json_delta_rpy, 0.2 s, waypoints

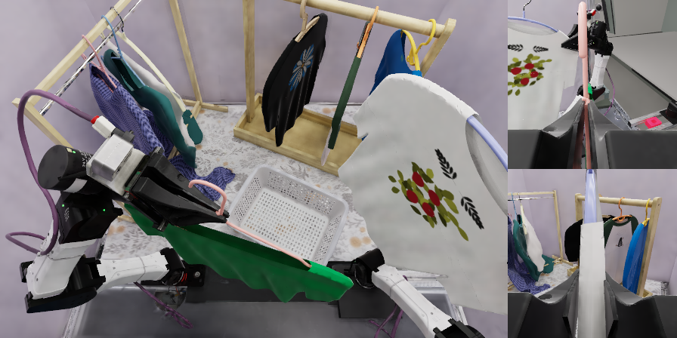R -83 -348 550, 84 35 41, 39 -92 -1, 20. L -30 87 607, -32 -89 31, -94 34 -1, 5. Camera -177 31 961, 52 2 -85, 2 -100 -1

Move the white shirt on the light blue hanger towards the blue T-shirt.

{"right": {"position": {"x": -2.1, "y": -1.0, "z": -2.1}, "rotation": {"roll": -0.2, "pitch": 0.0, "yaw": 0.5}, "grip": 0.00}, "left": {"position": {"x": -0.2, "y": 0.1, "z": -0.1}, "rotation": {"roll": 0.0, "pitch": 0.0, "yaw": -0.1}, "grip": 0.00}}
